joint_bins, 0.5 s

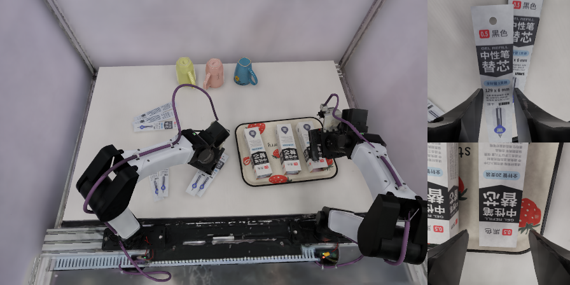R joints -12 70 42 -35 -9 -17, 253 -336 89, 47 7 -88, 14 -99 -1, 73. L joints -48 97 62 -38 -8 -16, 225 72 57, 28 -12 -95, -51 -86 -4, 34. Camera -115 39 907, 46 0 -89, -3 -100 -1

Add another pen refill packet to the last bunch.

128 128 128 128 128 128 226 125 139 125 143 131 135 90
